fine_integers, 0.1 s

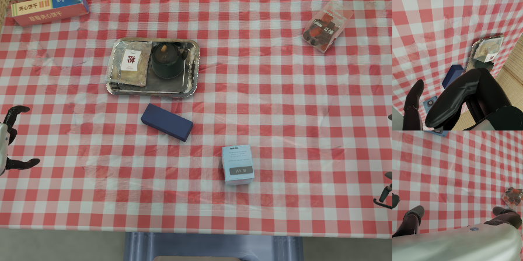R 321 -367 200, 38 42 -82, 91 2 42, 99, tips 1 73 139, -8 161 142, -16 91 88, -32 91 75, -50 89 66. L 336 377 196, 46 -48 -75, 87 8 48, 101, tips 14 69 136, 25 156 140, 27 87 81, 43 82 71, 59 85 60. Camera 135 -27 873, 31 7 -95, 3 -100 -6
32102,-36741,20006,19934,22411,9343,9900,114,7298,13876,-845,16086,14182,-1613,9053,8828,-3217,9091,7457,-4988,8893,6616,33647,37675,19597,17494,16691,-4,10100,1449,6876,13613,2519,15562,13959,2718,8744,8113,4310,8224,7104,5859,8508,6013

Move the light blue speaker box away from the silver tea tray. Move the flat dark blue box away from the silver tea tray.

32088,-35782,19658,19382,22970,9064,9900,114,7298,13876,-845,16086,14182,-1613,9053,8828,-3217,9091,7457,-4988,8893,6616,33946,36750,19138,17850,16751,15,10100,1449,6876,13613,2519,15562,13959,2718,8744,8113,4310,8224,7104,5859,8508,6013
